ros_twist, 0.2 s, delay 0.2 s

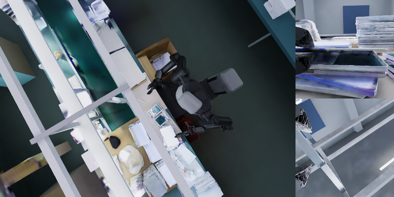R 307 -279 269, 80 25 55, -36 -54 76, 65. L 287 354 78, 97 -11 -21, -21 3 -98, 10. Camera 383 -145 1529, -3 -5 -100, -86 52 0

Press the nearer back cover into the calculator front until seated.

right_twist: {linear: {x: 0.000, y: 0.000, z: 0.000}, angular: {x: 0.00, y: 0.00, z: 0.00}}
right_gripper: {position: 0.065}
left_twist: {linear: {x: 0.018, y: -0.005, z: 0.011}, angular: {x: 0.06, y: 0.69, z: -0.02}}
left_gripper: {position: 0.030}
